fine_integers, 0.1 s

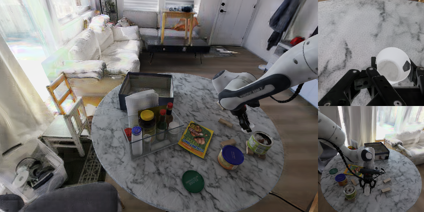R 494 -297 32, -58 -35 -74, -52 85 1, 46. Camera 370 452 604, 59 -51 -63, -62 -78 6
49401,-29666,3223,6590,-23246,2445,4632

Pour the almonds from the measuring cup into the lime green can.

49512,-29813,3415,6568,-23180,2580,658
